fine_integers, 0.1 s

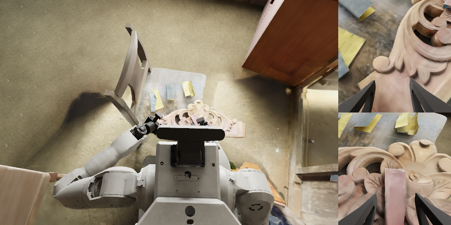R 372 -111 43, 78 28 -56, 34 -94 0, 53. L 373 123 46, 51 -47 -72, -68 -73 0, 49. Camera 34 50 1290, 31 1 -95, 2 -100 -1
37204,-11115,4343,-26069,-4497,-13759,5314,37252,12332,4562,24987,-9757,10063,4852

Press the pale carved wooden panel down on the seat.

36527,-11669,8367,-25947,-4445,-13903,5434,36182,12151,8509,24782,-9825,10289,5409
